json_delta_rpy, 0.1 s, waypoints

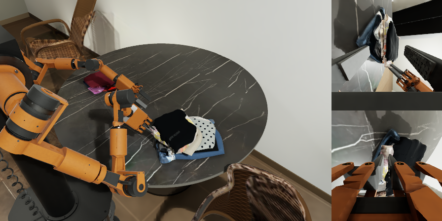R 456 -274 136, 53 -3 -85, 85 -4 53, 9. L 547 -153 161, 26 -87 -42, 3 -43 90, 72. Camera -84 -955 1053, 50 54 -68, 73 -68 0

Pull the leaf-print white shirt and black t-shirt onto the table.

{"right": {"position": {"x": 0.1, "y": 3.0, "z": -0.3}, "rotation": {"roll": -0.1, "pitch": -0.2, "yaw": -0.1}, "grip": 0.00}, "left": {"position": {"x": -0.4, "y": 0.1, "z": -0.2}, "rotation": {"roll": -0.1, "pitch": 0.1, "yaw": 0.0}}}
